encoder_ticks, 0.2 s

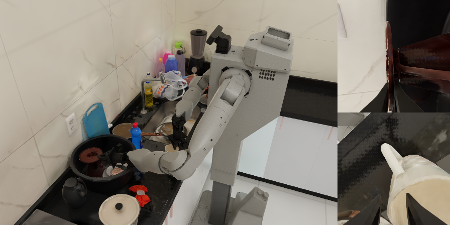R joints -47 -18 92 108 43 -38 87, 297 132 261, 2 2 -100, 60 80 3, 31. L joints 26 68 -61 -92 -8 28 -26, 641 455 337, 98 11 -17, -17 -1 -99, 7. Camera -195 1475 1504, 31 -76 -56, -93 -38 0
1511,1842,3094,3275,2541,1616,3034,31,2339,2817,1350,998,1958,2363,1757,7

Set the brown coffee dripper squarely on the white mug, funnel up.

1511,1842,3094,3273,2541,1616,3034,34,2338,2817,1350,998,1961,2360,1761,0
